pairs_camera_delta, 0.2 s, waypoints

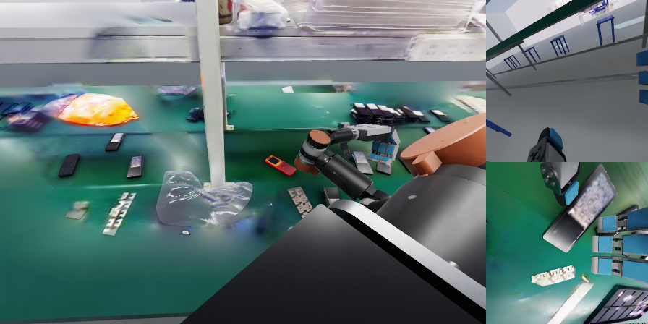R 453 -12 881, 10 92 38, -99 4 16, 39, tips -98 -60 139, -107 -123 140, -72 -126 131, -46 -141 127. L -521 721 409, -79 -5 60, 54 -51 67, 144, tips -104 36 147, -157 205 127, -127 221 127, -95 235 127. Base. Head -40 43. Camera 662, 0 -73 -68

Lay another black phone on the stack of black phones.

R: position x=-22 y=+14 z=-20 rotation rx=+0.0 ry=-0.8 rz=-0.9 grip=-1 thumb thumb_x=+0 thumb_y=+0 thumb_z=+0 index index_x=+0 index_y=+0 index_z=+0 middle middle_x=+0 middle_y=+0 middle_z=+0 ring ring_x=+0 ring_y=+0 ring_z=+0 | L: position x=+0 y=+0 z=+0 grip=+1 thumb thumb_x=+0 thumb_y=+0 thumb_z=+0 middle middle_x=+0 middle_y=+0 middle_z=+0 ring ring_x=+0 ring_y=+0 ring_z=+0 | base forward=+0 left=+0 turn_left=+0.0
